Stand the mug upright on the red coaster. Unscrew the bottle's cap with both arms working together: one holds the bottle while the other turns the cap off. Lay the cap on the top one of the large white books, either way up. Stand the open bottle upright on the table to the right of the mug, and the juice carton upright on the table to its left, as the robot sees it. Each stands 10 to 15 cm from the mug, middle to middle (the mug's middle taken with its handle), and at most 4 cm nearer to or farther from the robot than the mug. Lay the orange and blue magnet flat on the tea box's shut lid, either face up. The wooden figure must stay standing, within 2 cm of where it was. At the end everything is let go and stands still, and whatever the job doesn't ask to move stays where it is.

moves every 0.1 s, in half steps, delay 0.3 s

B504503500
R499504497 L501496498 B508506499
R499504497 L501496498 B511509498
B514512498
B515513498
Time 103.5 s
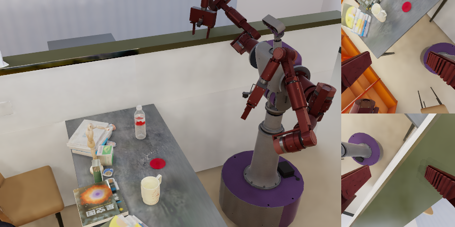C534 R550719791492600496416495553092e579695864 L587726581463593491533522592092e635720528 E500534

B516513498
B516513498
B516513497
B516513497
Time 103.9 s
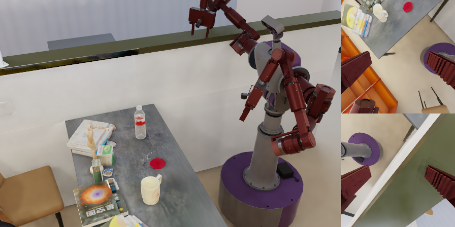C534 R548719788492600496416495554092e577695861 L585726577463593491533522592092e633720525 E500534

B516513497
B516513497
B516513497
B516513498
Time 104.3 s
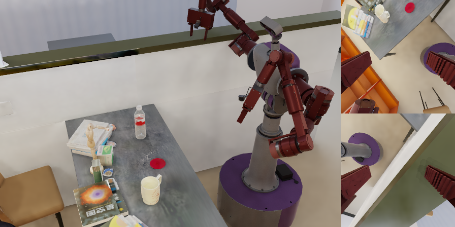C534 R546719784491600496416495554092e575695857 L581726574463593491533522592092e629720521 E500534

B516513498
B516513497
B516513497
B516513497
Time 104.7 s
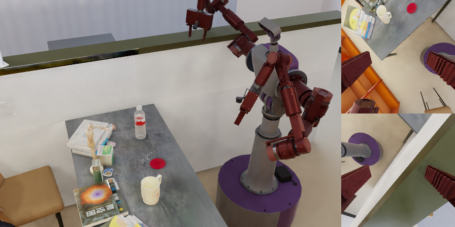C534 R544719780491600496416495554092e573695854 L578726570463593491534522592092e626720517 E500534

B516513497
B516513498
B516513498
B516513497
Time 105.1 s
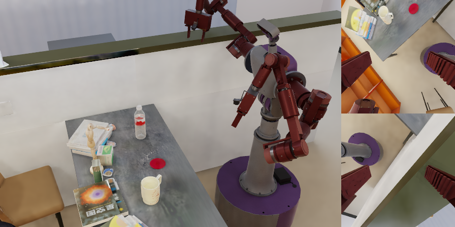C534 R542719777491600496417495555092e572695850 L575726567463593491534522591092e623720513 E500534

B516513497
B516513497
B516513497
B516513497
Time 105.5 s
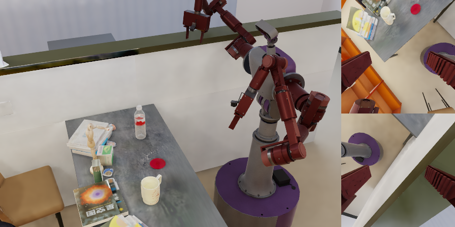C534 R539719773491600496417495555092e569695846 L571726562463593491534522591092e619720509 E500534

B516513497
B516513498
B516513498
B516513497
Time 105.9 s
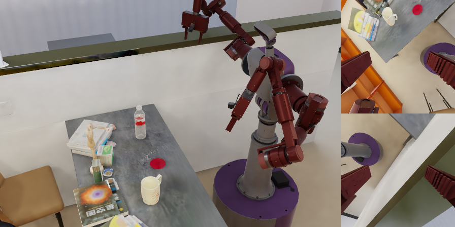C534 R537719770491600496417495556092e568695843 L568726559463593492535522591092e615720505 E500534

B516513497
B516513497
B516513497
B516513498
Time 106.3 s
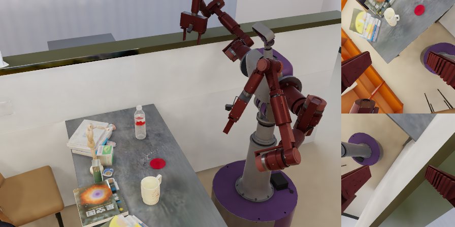C534 R534719766491600496417495556092e565695839 L565726555463593492535522591092e611720501 E500534

B516513498
B516513497
B516513497
B516513497
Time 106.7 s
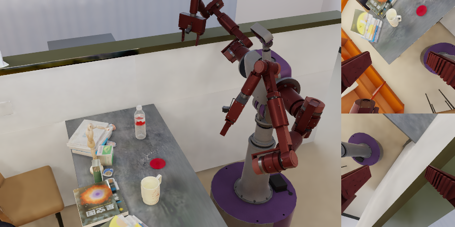C534 R532719763491600496418495556092e563695835 L561726551463593492536522591092e608720497 E500534

B516513497
B516513497
B516513498
B516513498
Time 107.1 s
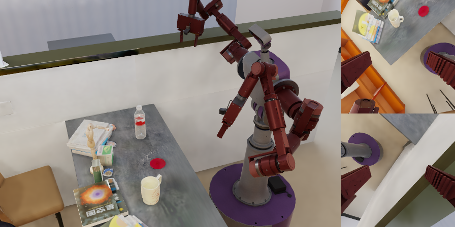C534 R530719759491600496418495557092e561695831 L558726548463593492536522591092e604720493 E500534

B516513497
B516513497
B516513497
B516514497
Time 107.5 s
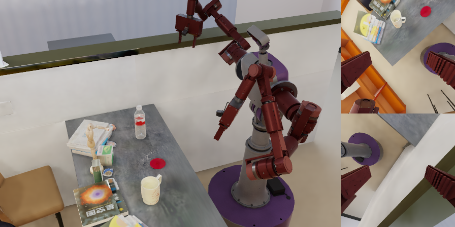C534 R527719755491600496418495557092e559695828 L554726544463593492537522590092e600720489 E500534

B516514497
B516513497
B516513498
B516513498
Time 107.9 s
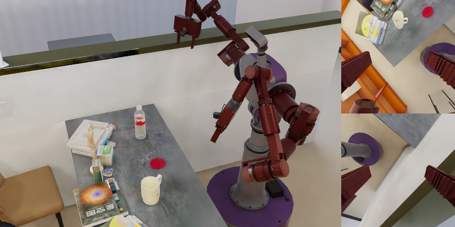C534 R525719752491600496418495558092e557695825 L551726541463593493537522590092e597720486 E500534

B516513497
B516513497
B516513497
B516513497
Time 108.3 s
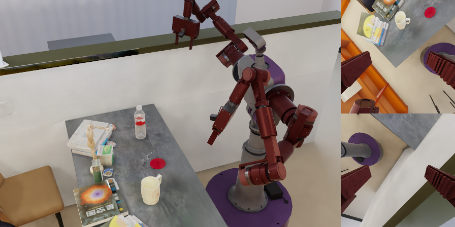C534 R522719748491600497419495558092e555695820 L547726536463593493538522590092e593720482 E500534

B516513498
B516513498
B516513498
B516513497
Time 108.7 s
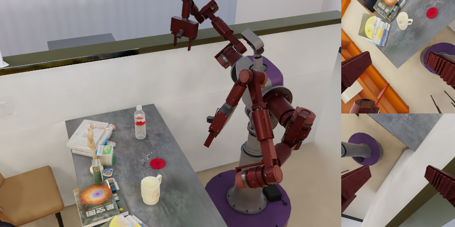C534 R520719745491600497419495558092e553695817 L544726533463593493538522590092e589720478 E500534

B516513497
B516513497
B516513497
B516513497
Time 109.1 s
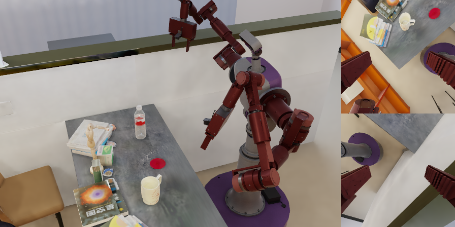C534 R517719741491600497419495559092e551695813 L540726529463593493538522590092e585720474 E500534

B516513498
B516513497
B516513497
B516513497
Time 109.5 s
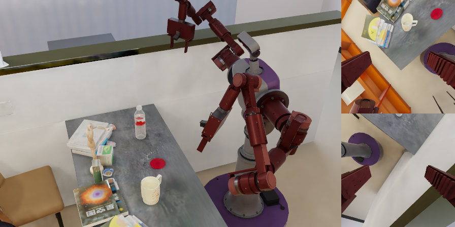C534 R515719738491600497420495559092e549695809 L537726526463593493539522589092e581720470 E500534

B516513497
B516513498
B516513498
B516513497
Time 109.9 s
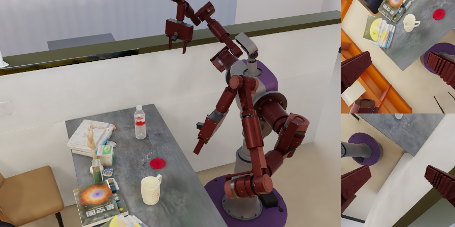C534 R512719735491600497420495560092e546695806 L533726522463593493539522589092e577720466 E500534

B512510498
B508507499
B505505499
hold
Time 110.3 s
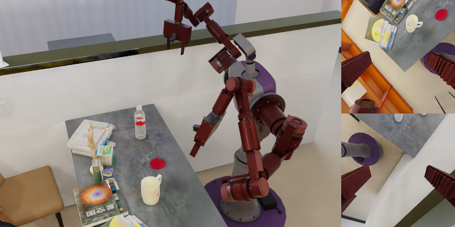C534 R510719731491600497420495560092e544695803 L530726519463593494540522589092e574720463 E500534

hold
hold
hold
hold
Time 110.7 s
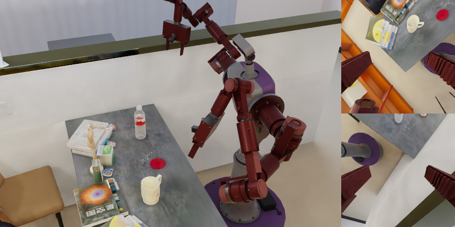C534 R509719730491600497420495560092e544695801 L529726518463593494540522589092e573720462 E500534

R500500498500502498465 L495504511504504499500
R499500496499504494465 L491510522507508497500
R498502489499510485486 L478522550509514496500e504496499
R499504485499516479500 L468534575514516495500e495498503
R496506474500522473500e479472477 L460542591515514497500
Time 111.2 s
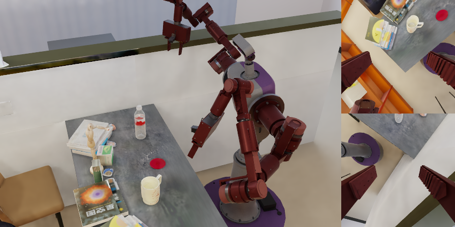C534 R509719730492600496421496561061e543694800 L528726519463593496542520589092e572720462 E500534

R492510465500528467500e472466469 L455548604516516500500
R486514454503532462500 L455552611516516500500
R481518442505536460500 L455554613516514500500
R474526434511538463500 L456556611514512501500
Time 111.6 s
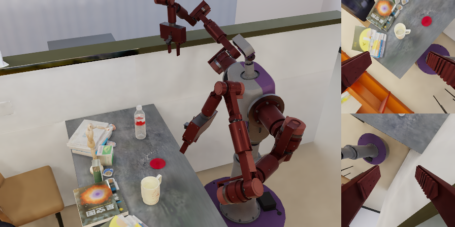C534 R508720726509600496430509571059e539691797 L521733535465593509551511585092e569722464 E500534

R469530429514540464500 L458556611516512504500
R463534428517542469500e441470427 L460556612516512504500
R459538429520542476500e445474426 L460556612516510504500e459556552
R455538430521540482500 L459556612515510506500e462562555
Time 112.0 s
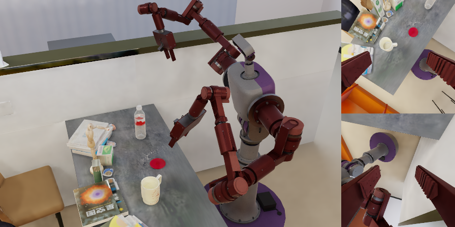C534 R503725712536593495461520590058e527685784 L510745562465590525560501580092e558731474 E500534

R452542431522540485500 L459558612515510506500
R449546437525542491500 L459558612517508508500
R446548440525540500500 L461558612516508510500
R443548446523540507500 L464558611516508510500
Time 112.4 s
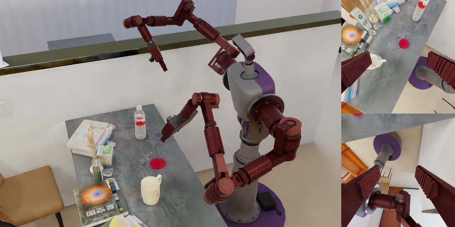C534 R493733697548588495494510599058e516681770 L501757585464585538566495575092e551742484 E500534

R442550447524542512500 L462558610516508510500
R441552453523544516500 L462560610516508512500
R440552457522544522500 L464560611517508514500e498572561
R442550466518544527500 L466560611517510516500e504576561
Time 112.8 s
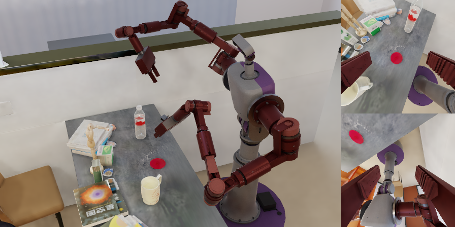C534 R481743685543590495525493596058e509680757 L492769608460577550570491570092e548754495 E500534

R445548471515542532500 L466562611517508516500
R456540479513536532500 L466562611518508519500
R466530486509532531500 L468562612520508521500
R475522492506526526500 L471554598517508523500
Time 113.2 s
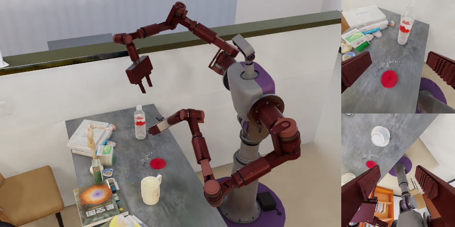C534 R468754678524597497558489581058e507678751 L483781631454565561575492565092e548768506 E500534

R482516496505520522500 L475550587517508525500
R490510498503514513500 L484534560514506520500
R494504499503508507500 L494522535509504514500
L496510516504502507500
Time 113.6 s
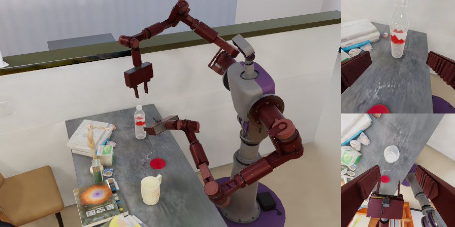C534 R462760676504600499574497567058e510674751 L476792652448547571580497560092e552781517 E500534

L499504504
hold
hold
R498508500 L492502506
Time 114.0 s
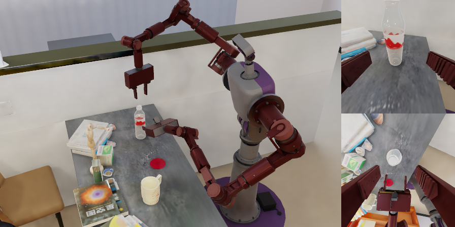C534 R462760675501600500577499564058e511673750 L475796656447541574581500559092e555787521 E500534

R497516497 L485508513
R493534494 L467516527
R489548493498500501500 L450524538
R491552494 L444530553
R492550492 L444532563
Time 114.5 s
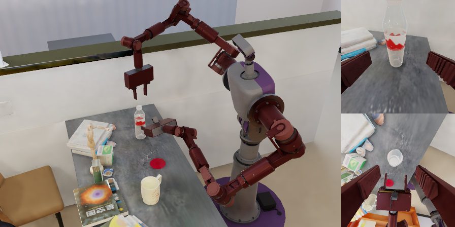C534 R461763675500600500577500564058e510674750 L471797659446541574581500559092e554786525 E500534

R495544495 L458526558
R497538497 L469520546
R498528500 L480514534
R500522500 L486510523
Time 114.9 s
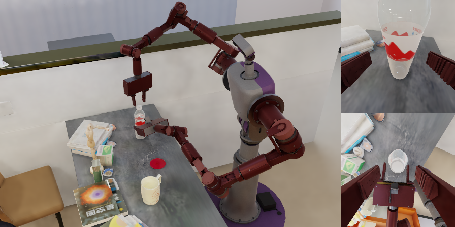C534 R459772673500600499577501564058e507677749 L461803669446541574581500559092e550783535 E500534

R500512500 L493506513500502500460e490484508
L497502503500502500460e492488498
L498498500500500500468
L500498500500500500482
